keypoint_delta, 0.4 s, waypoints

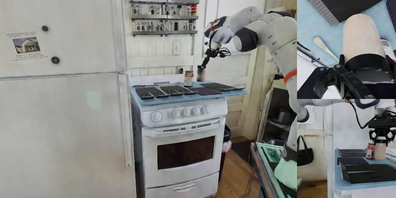R 411 136 1226, -41 90 18, -39 0 -92, 64. Camera 311, -1 28 96, 100 4 0

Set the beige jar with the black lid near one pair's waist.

R583509501521499488524499583
